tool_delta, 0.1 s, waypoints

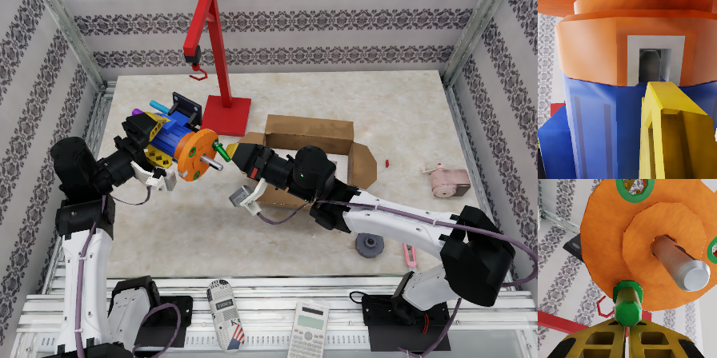R -87 638 428, -88 -4 48, -18 -90 -40, 0. L -227 626 453, 65 14 75, -8 99 -11, 86. Camera 956, -2 87 49, 100 2 0

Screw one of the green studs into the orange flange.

R500500500499501500500 L503500502499501500460
